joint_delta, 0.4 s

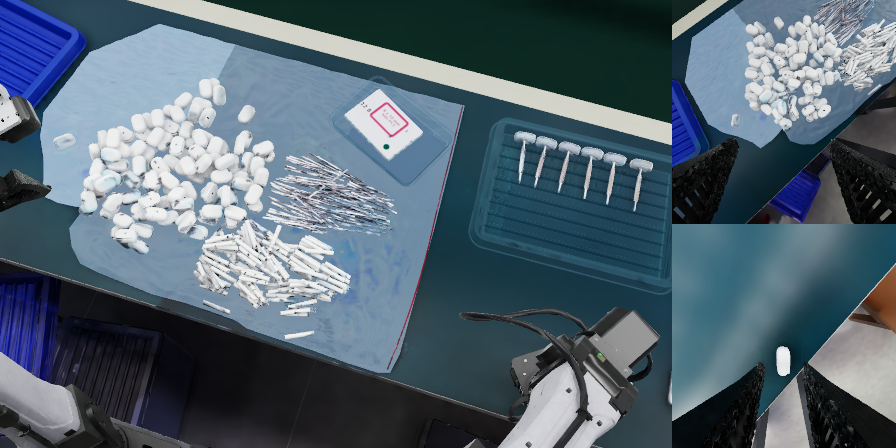R joints -33 92 53 -43 3 21, 233 -347 36, 6 -12 -99, -83 -56 2, 41. L joints 47 105 94 -77 32 88, 300 370 169, 38 -36 -85, -67 -74 1, 93. Camera 75 -115 890, 34 11 -93, 30 -95 0

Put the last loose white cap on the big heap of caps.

R498522478539494498493 L500500500500500500501
